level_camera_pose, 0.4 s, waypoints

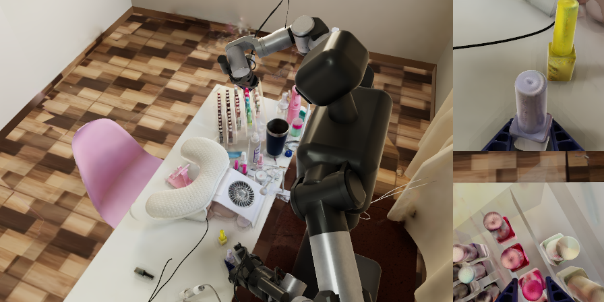R 90 1056 1251, 20 85 49, 93 0 -37, 25. L 6 1199 525, -59 46 66, 75 0 66, 29. Camera 1217, 0 76 64, 100 0 0
R522764563520585549593500463025 L501800381441546566575500566029

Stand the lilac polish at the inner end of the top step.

R522761563520585549593499463023 L502797381441546566575500566000
